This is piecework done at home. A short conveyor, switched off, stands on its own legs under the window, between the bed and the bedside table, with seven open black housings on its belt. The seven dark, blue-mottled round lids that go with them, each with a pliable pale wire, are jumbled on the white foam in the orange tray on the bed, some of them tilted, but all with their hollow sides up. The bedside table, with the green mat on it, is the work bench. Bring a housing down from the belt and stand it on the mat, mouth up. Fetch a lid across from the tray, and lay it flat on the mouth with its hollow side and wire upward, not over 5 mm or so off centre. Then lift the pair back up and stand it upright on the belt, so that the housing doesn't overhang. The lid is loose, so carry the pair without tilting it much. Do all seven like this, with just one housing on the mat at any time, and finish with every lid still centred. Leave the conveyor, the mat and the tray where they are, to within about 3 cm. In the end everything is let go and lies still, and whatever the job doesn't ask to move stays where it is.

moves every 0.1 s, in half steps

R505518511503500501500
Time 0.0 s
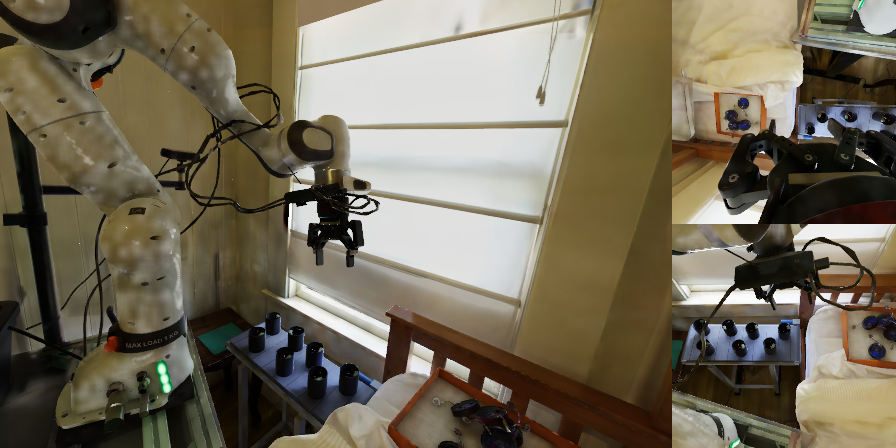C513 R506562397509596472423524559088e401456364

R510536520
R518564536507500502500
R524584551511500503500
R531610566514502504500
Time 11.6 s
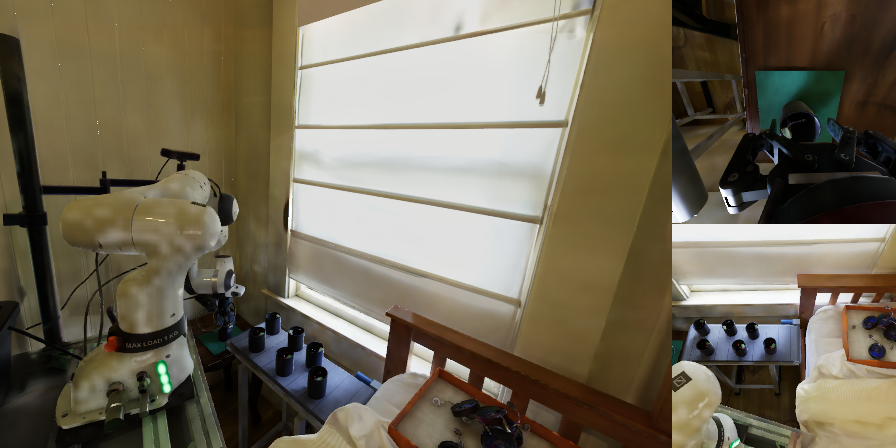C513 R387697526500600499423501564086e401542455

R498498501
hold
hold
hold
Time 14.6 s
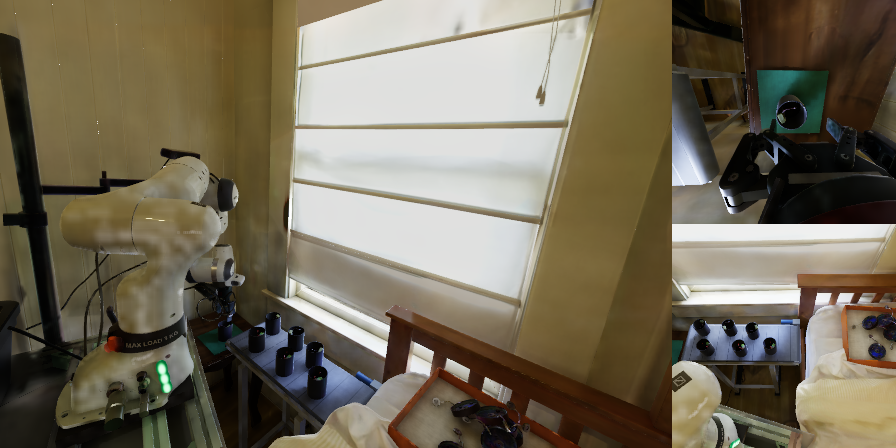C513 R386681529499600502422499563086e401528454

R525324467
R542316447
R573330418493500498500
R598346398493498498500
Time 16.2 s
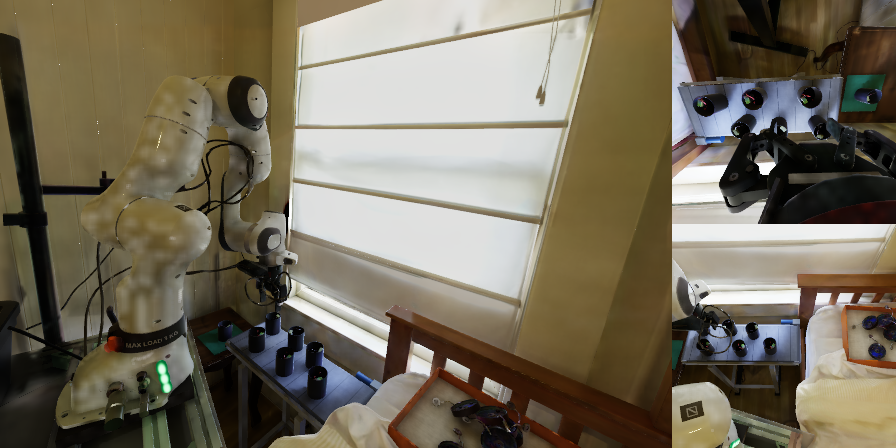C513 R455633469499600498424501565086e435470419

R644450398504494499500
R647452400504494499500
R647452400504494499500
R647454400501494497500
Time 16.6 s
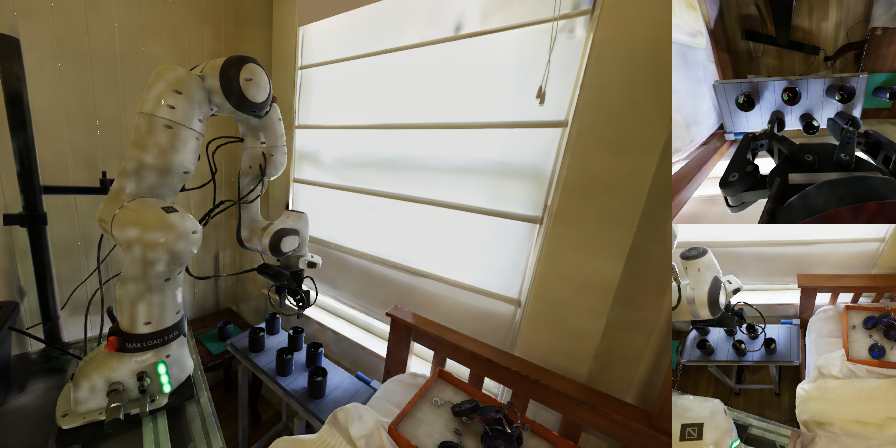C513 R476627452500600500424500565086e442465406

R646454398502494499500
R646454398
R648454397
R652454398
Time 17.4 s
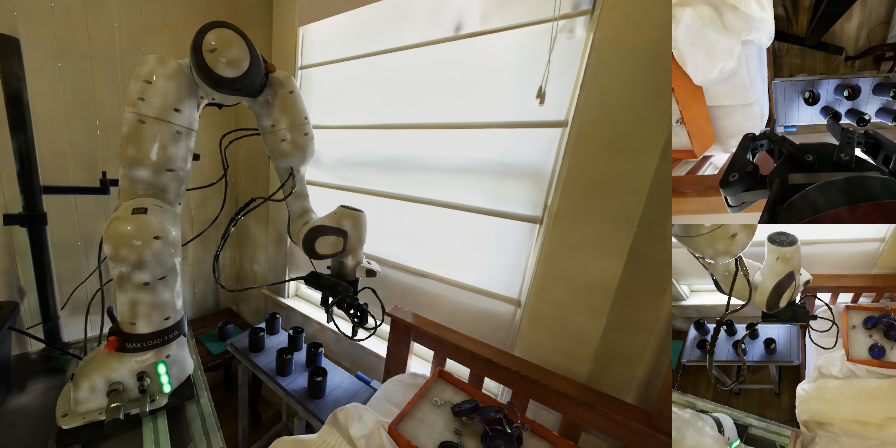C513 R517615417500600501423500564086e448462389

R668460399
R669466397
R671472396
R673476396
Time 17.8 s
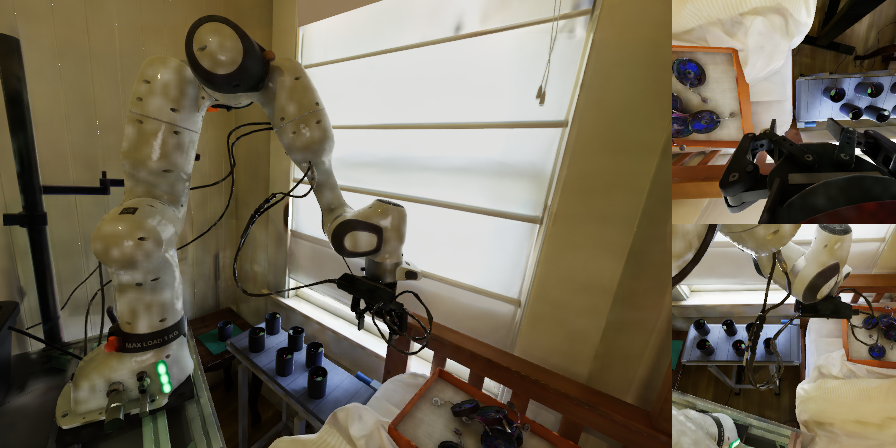C513 R535609402501600501423500564086e452463385

R668482401
R661484405
R648488416
R637490423
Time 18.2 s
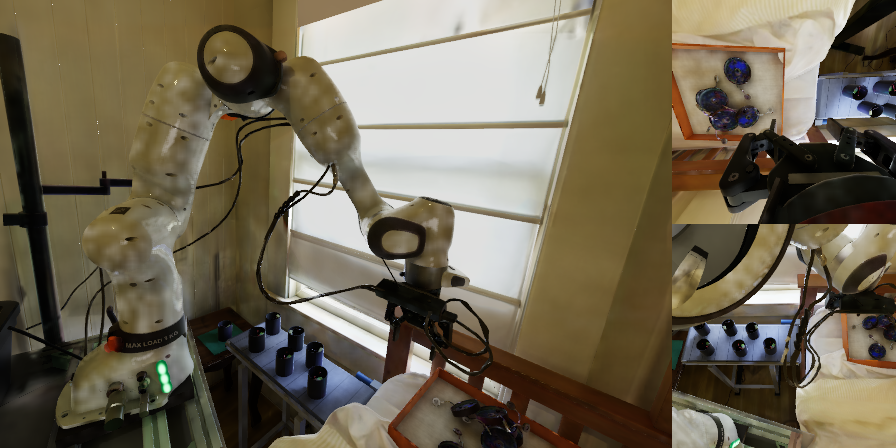C513 R556604385501600501423500564086e461468382

R624492434
R611494440
R596496451
R583498457
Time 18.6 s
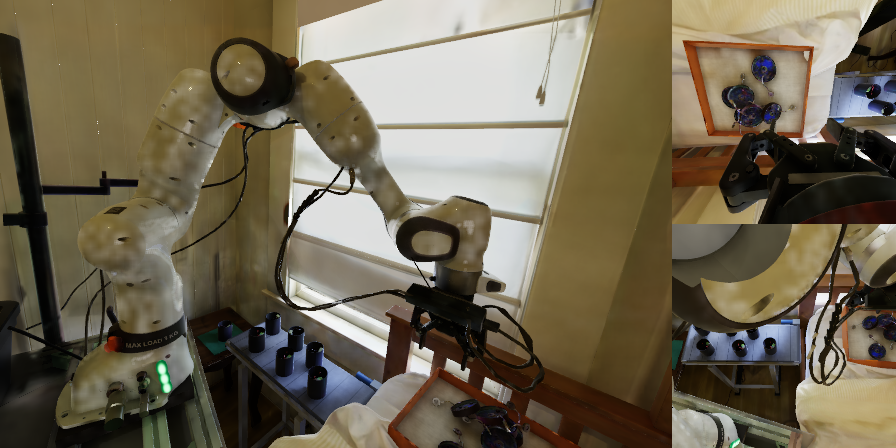C513 R568601377501600501423500564086e467473380

R564502471
R549504483
R537506491
R531506492
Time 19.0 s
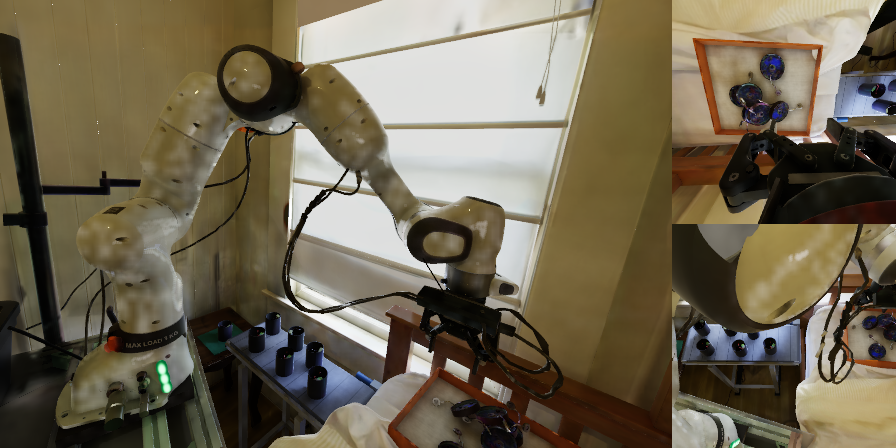C513 R572602375500600500423500564086e470475379

R529504493
R529502493
R525498494
R520494498
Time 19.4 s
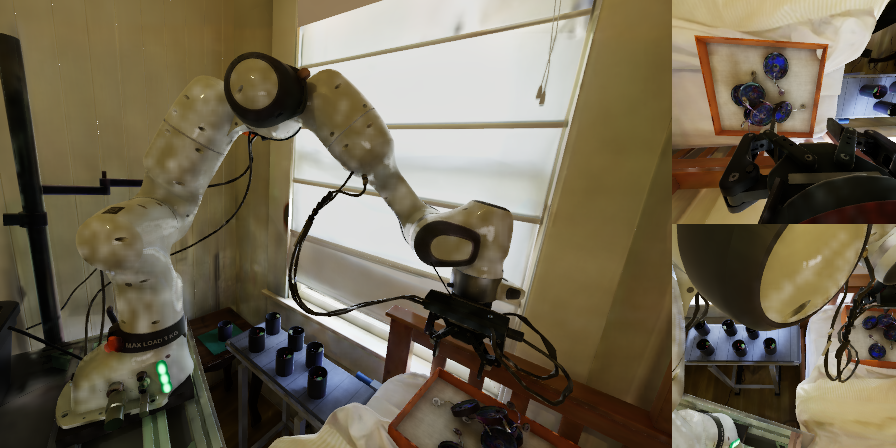C513 R574603374499600500422499563086e472477379

R511492503
R504494505
R499496504
R497498503
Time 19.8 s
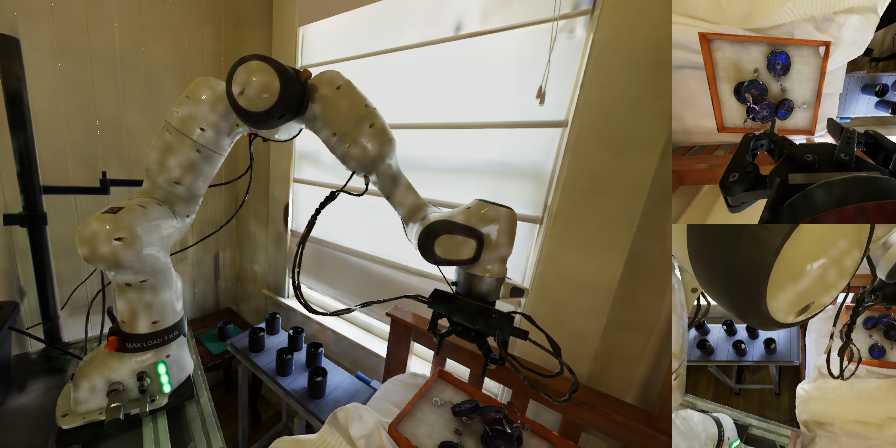C513 R576602374499600500422499563086e473478379

R496498501
R496498499
R496498499
R496498499
R496498499
R496498501
R496498501
R496498501
R496498499
R496498499
R496498499
R496498499
R496498499
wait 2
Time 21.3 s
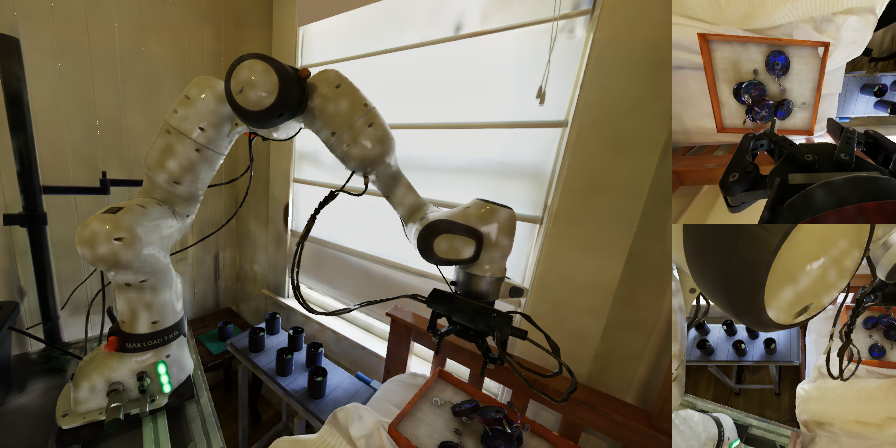C513 R575602374499600501422499563086e472477379

hold
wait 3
R495506483497500499500
R489512466
R481522439495500497493
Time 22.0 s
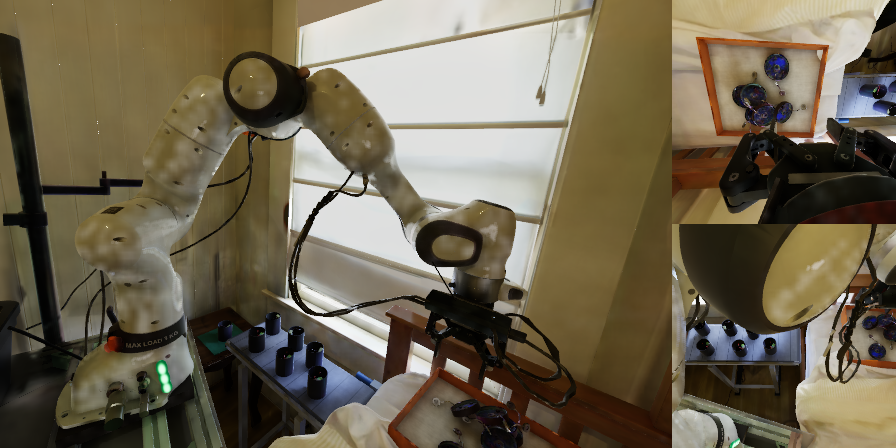C513 R574603372499600501423499564085e472477378

R476528417494498495493
R470534405492498496492
R469538401492496496500
R472540410492496496500
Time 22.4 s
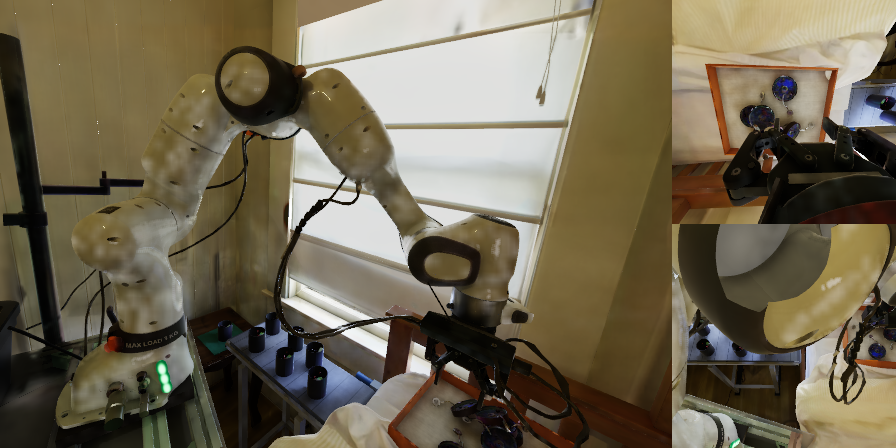C513 R569608359499600499424500565075e472477375

R475540420492496496500
R483542438492494496500
R491544450492494496500
R499544465493494498500
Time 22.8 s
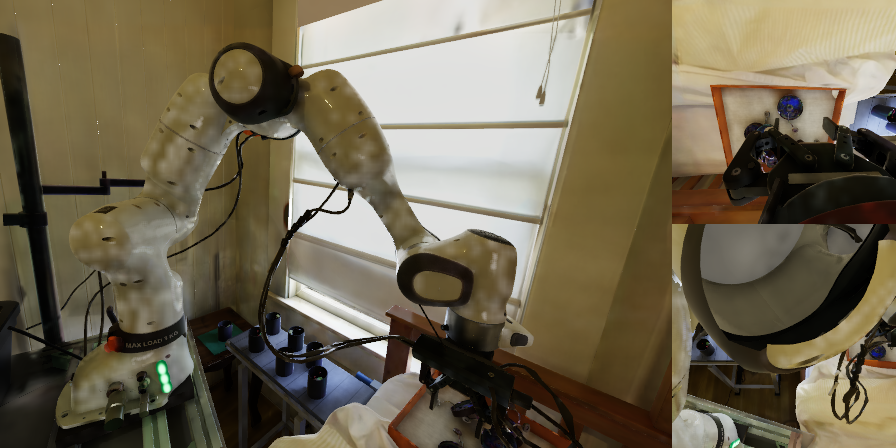C513 R565613351500600498424501565075e472477372

R506542473493494498500
R510532480493494498500
R514522483493496498500
R514516485493496498500
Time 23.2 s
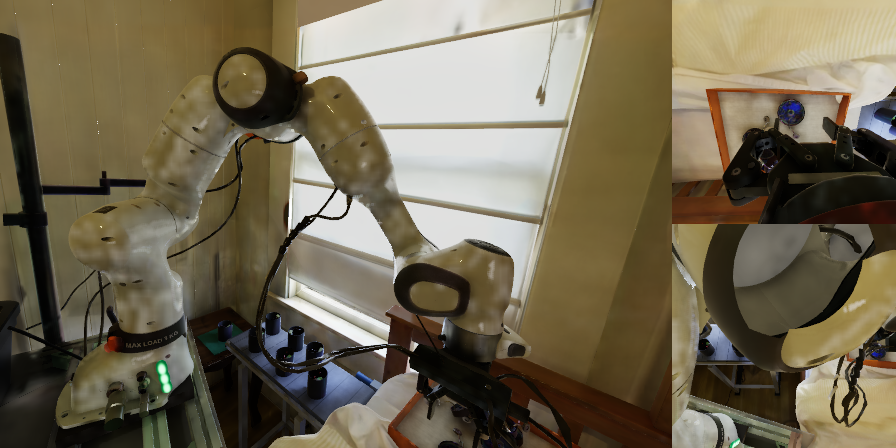C513 R564616349500600497424502564075e474479372

R514510485495496497500
R514510485495496497500
R514510485495496497500
R513510488495496497500
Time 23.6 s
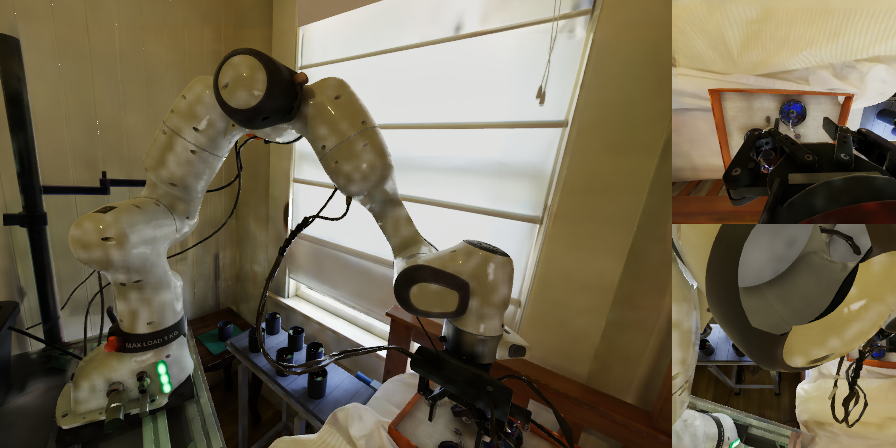C513 R565617348501600496423503564075e474479372

R510508491
R509506495
R508502500
R507498502
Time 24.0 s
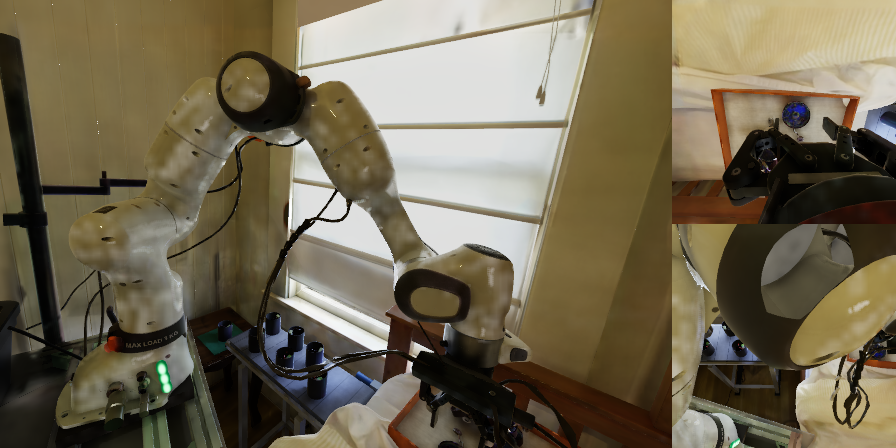C513 R566618347502600495422504563075e475480372

R503498503
hold
hold
hold
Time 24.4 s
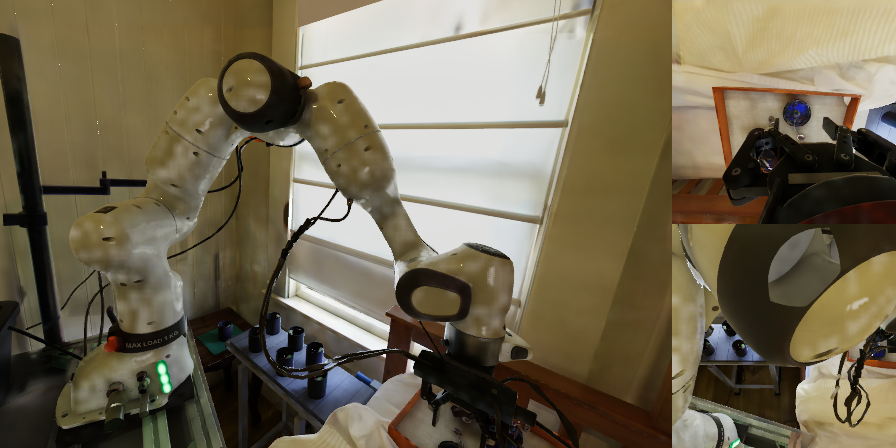C513 R566618348502600495422505563075e475480372

hold
R499522498499492504500
R501544497500484508500
R503558497500484508500
R506564498500488506500
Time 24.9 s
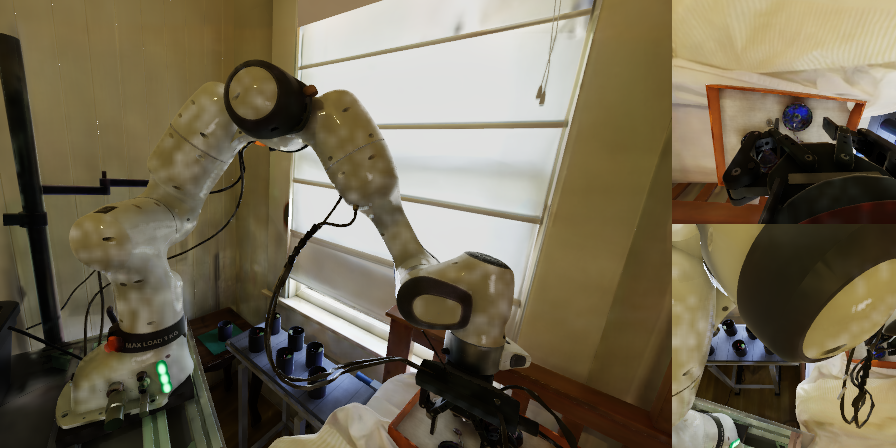C513 R566623347499600494419503558075e477483372

R506554498501492504500
R508542500
R509528501
R509518503
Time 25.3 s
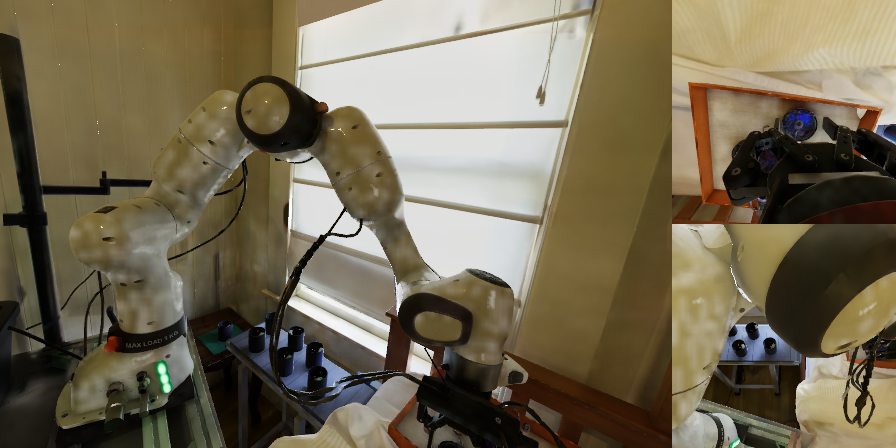C513 R565630346497600493417502556075e481487372

R509510503
R509504503
R508502504
R506500505
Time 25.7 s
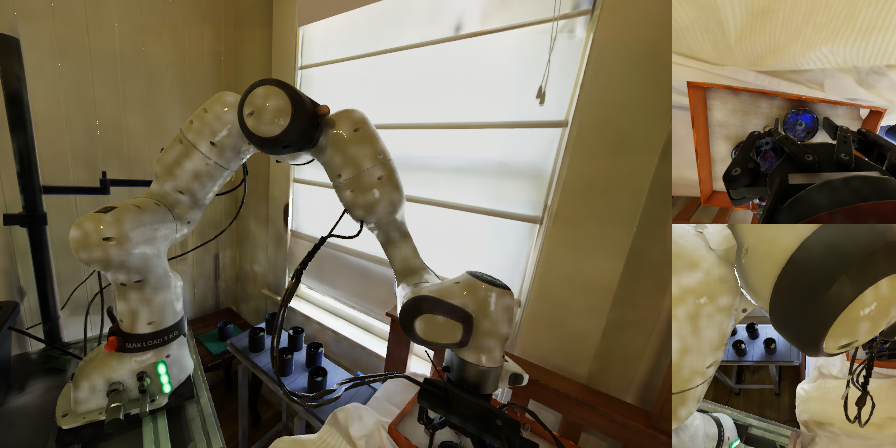C513 R566630346497600493417502556075e482488372

R506502505
R506502505
R505500503504500499460
R502500499502500499460
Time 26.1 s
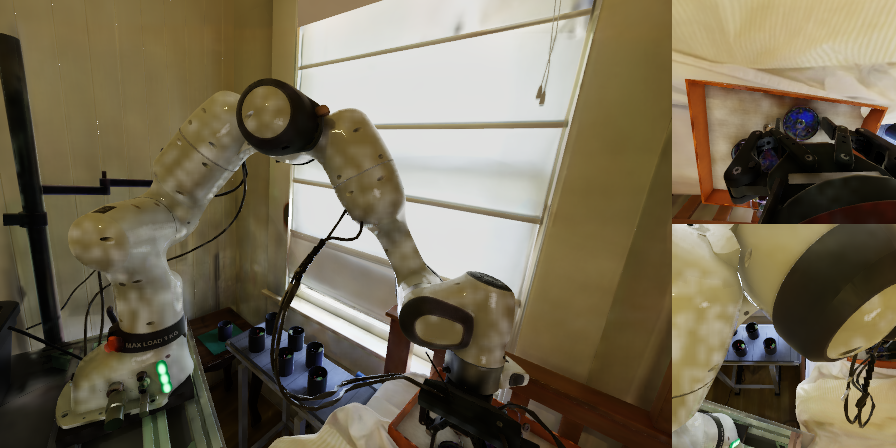C513 R566630347498600494417502556068e482488371

R502500499502500499460
R500500500500500500460
R501500502500500500460
R501500502500500500460
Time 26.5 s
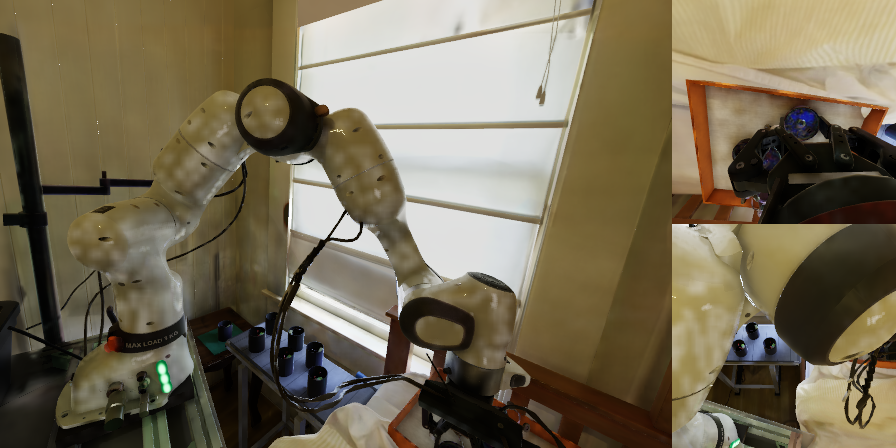C513 R566630347498600495417501556060e481488371

R501500502500500500460
hold
hold
hold
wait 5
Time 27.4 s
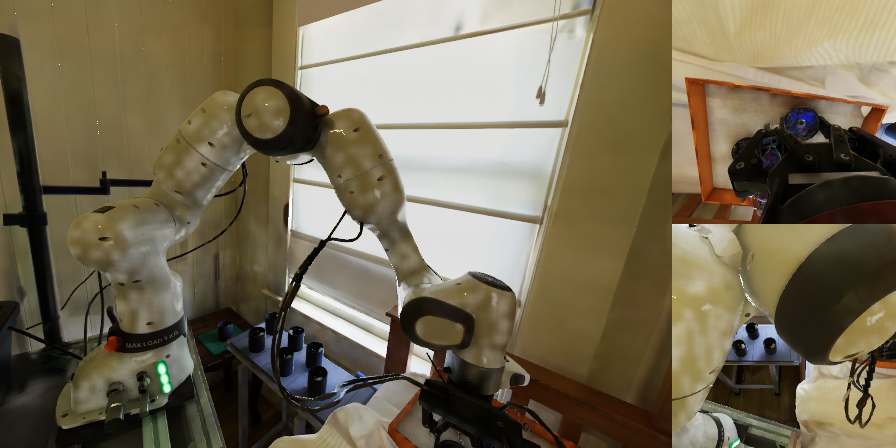C513 R567630347498600495417501556060e481488371

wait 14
R500484500
R503466503
R505436511
R508406518
R487382544
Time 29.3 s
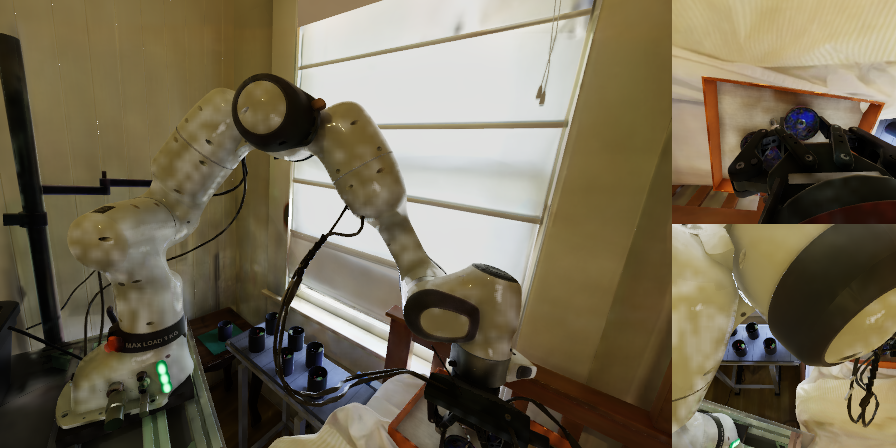C513 R569625347500600495417503556060e479485371

R464366566
R418400599501502504490
R375438623
R341476636503504503490
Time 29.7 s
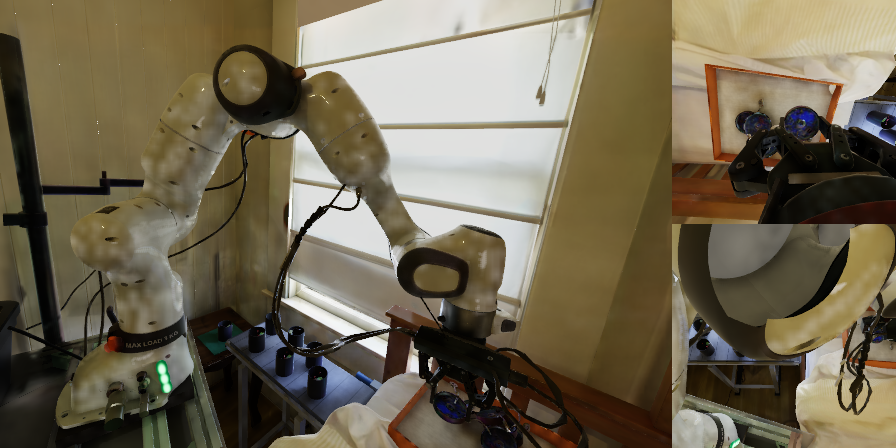C513 R563612360499600496417502556060e471476375

R332498639
R331506635504504499490
R332506634506504498490
R336502633505504496490
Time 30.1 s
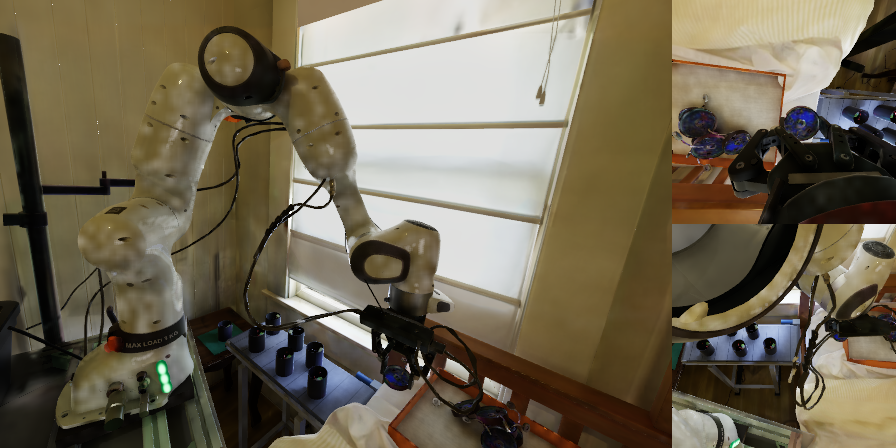C513 R542616380498600497418500558060e461469380

R338500631505504496490
R340502630505504496490
R341502629503504497490
R345504626
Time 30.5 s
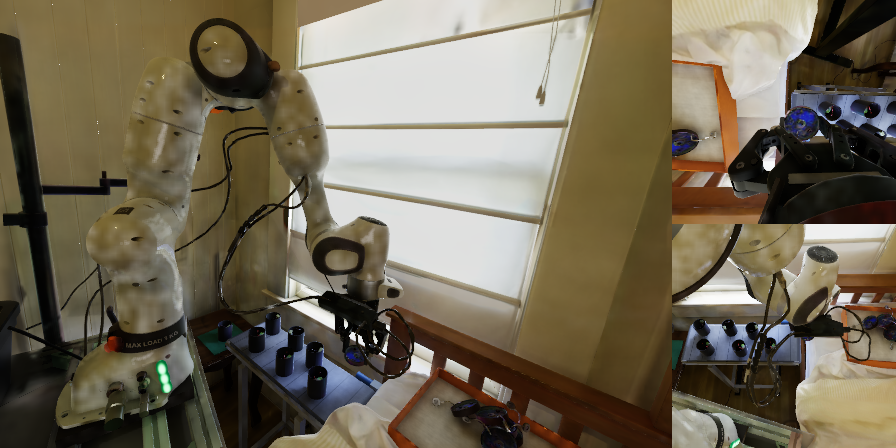C513 R521619400498600499419499559060e453464385

R347506626
R348508625501504496490
R348510623
R349512621
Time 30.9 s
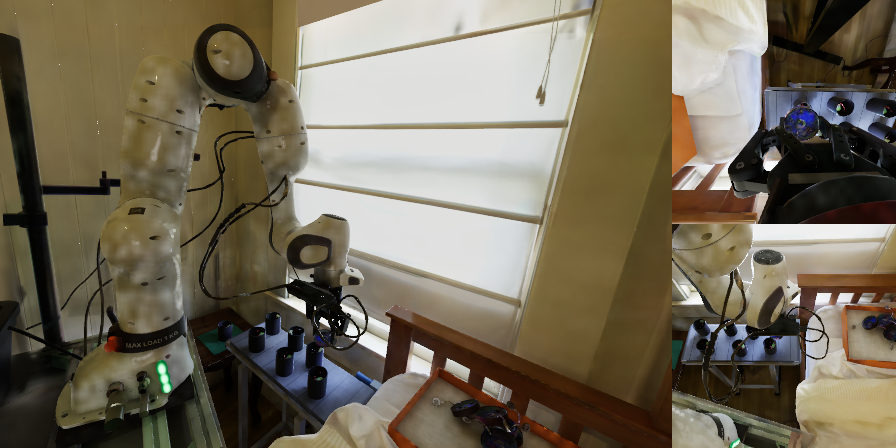C513 R501623420499600499420500560060e448463391

R351514620501504497490
R355516619
R357520618
R357524618502504499490
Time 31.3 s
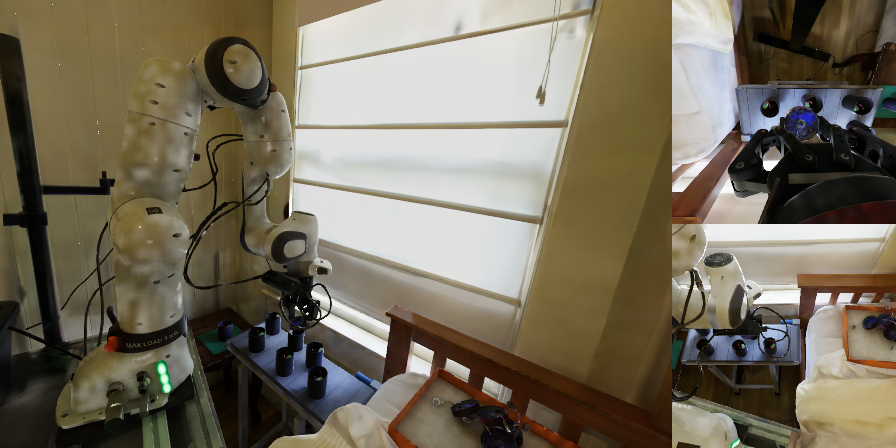C513 R480626439500600499420500561060e443463399

R357530620
R359532620500506500490
R364534620
R367536625
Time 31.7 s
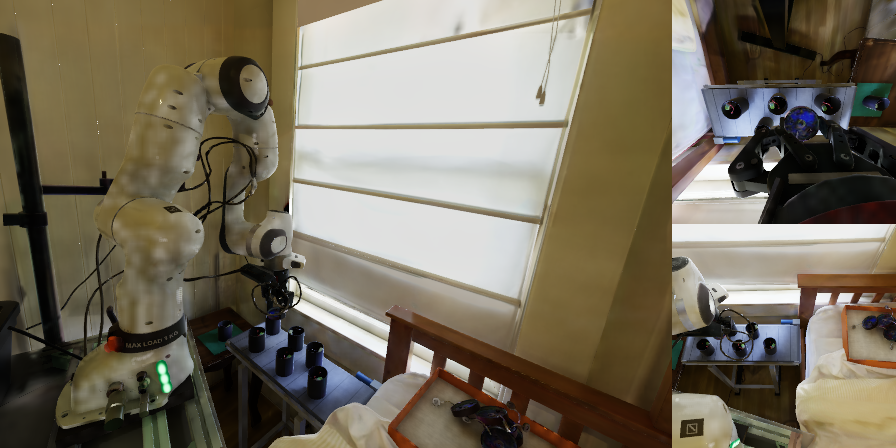C513 R459630458500600500422500562060e438466410

R372538626
R372540626
R371542624
R369542625
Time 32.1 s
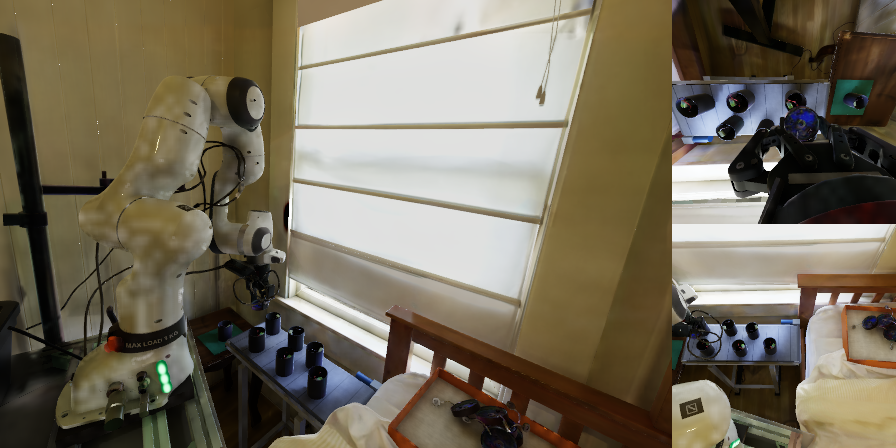C513 R439634477500600502421499562060e430472423

R367542623
R367540623494504502490
R365540624494504502490
R367542623494504500490
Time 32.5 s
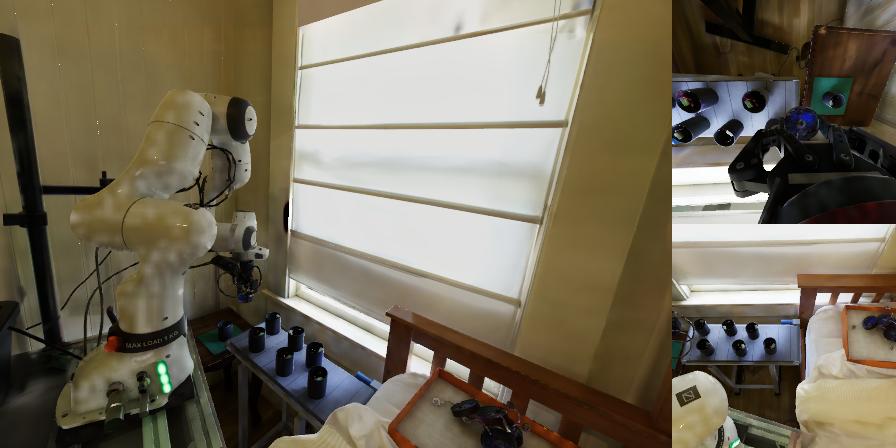C513 R420639496500600502421499562060e421480433

R367544625494504500490
R369560623494504500490
R372576620496504499490
R386606605496504499490
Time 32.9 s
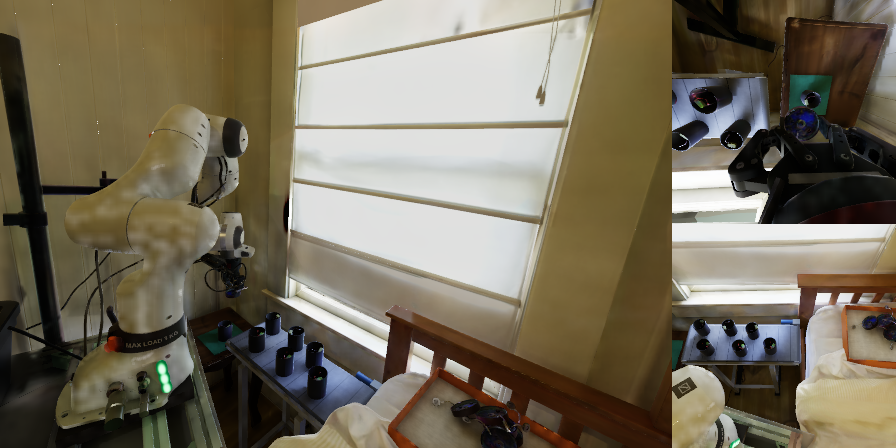C513 R401646514500600502422499562060e412491443

R400630590494504500490
R427646567494504500490
R447650552
R467634535
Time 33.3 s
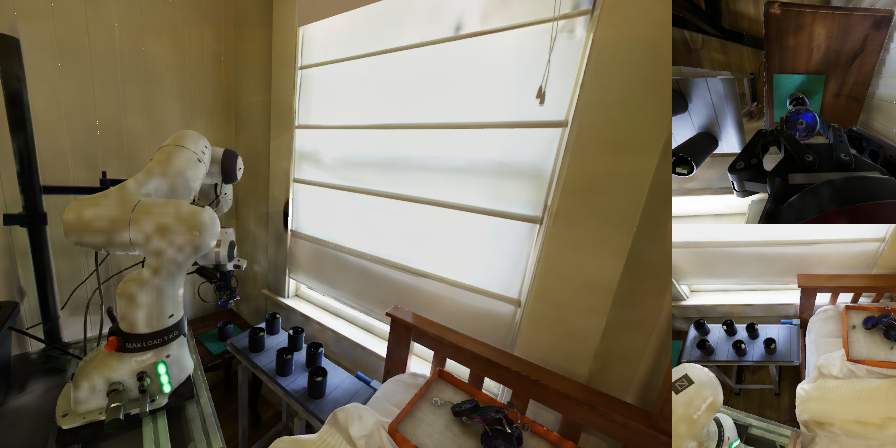C513 R391666523500600501422500562060e406510452

R477616526
R483590520
R485570517
R486552515
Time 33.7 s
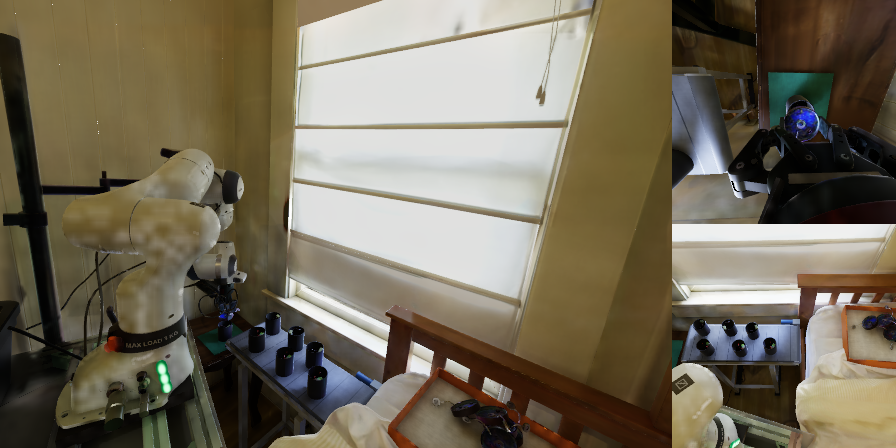C513 R390680524500600500422500562060e405525455

R485542513
R487532511
R487528506
R487522506
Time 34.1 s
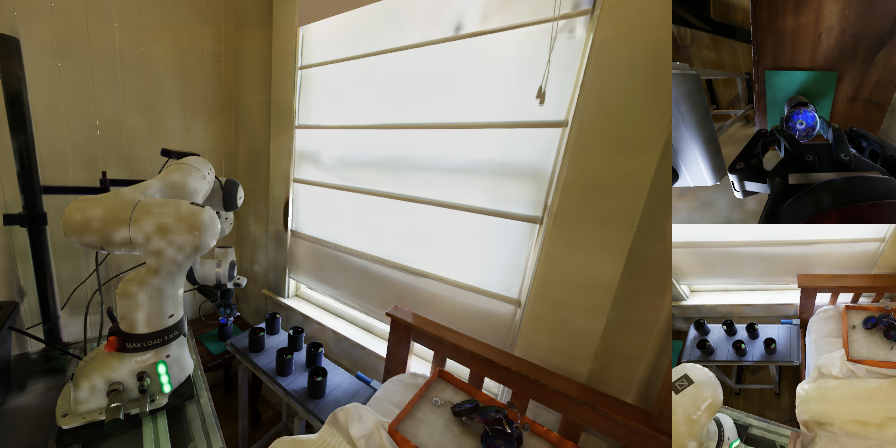C513 R390686525500600500422500563060e405530456

R489518504
R489514504
R489510504
R489506504
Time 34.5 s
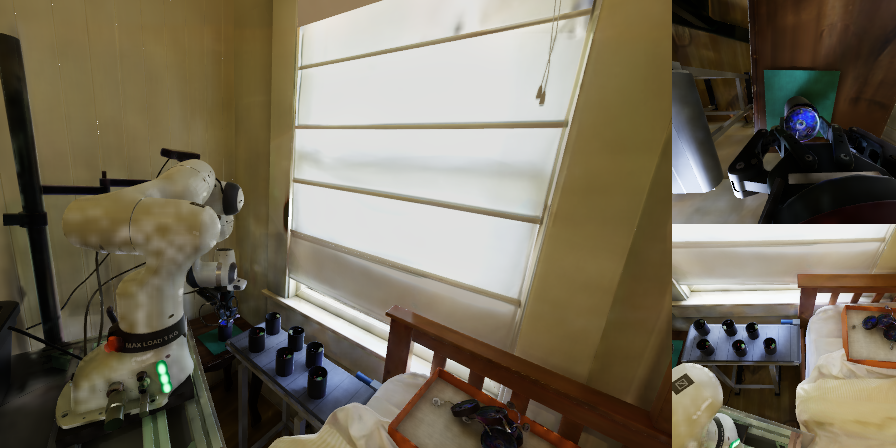C513 R390688525500600500422500563060e405533456

R489502504
R488498502
R488498502
R489498499
